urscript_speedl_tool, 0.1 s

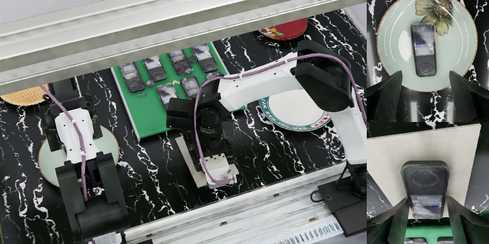R 53 1176 802, 1 100 -1, -97 1 -26, 46. L -254 1081 773, -19 83 53, 94 0 34, 64. Camera 1198, 0 80 61, 100 0 0

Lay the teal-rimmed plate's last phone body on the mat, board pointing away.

speedl(in_tool([0.000, 0.000, 0.000, 0.00, 0.00, 0.00]), a=5) # right
rq_move(252) # right
speedl(in_tool([0.000, 0.000, 0.000, 0.00, 0.00, 0.00]), a=5) # left
rq_move(66) # left
